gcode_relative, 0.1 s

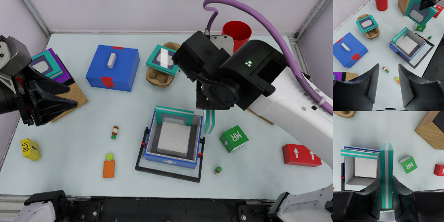R 265 -101 245, 56 -9 -83, -4 -100 8, 20. L 223 219 334, 53 -76 -38, -82 -58 0, 40. Camera 0 -2 707, 45 2 -89, 2 -100 -1

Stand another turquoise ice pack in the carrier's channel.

T1 G91 G1 X-0.3 Y0.0 Z-1.2 A-0.1 B0.2 C-0.3 S0.0
T2 G91 G1 X0.0 Y0.0 Z0.0 A0.0 B0.0 C0.0 S40.2
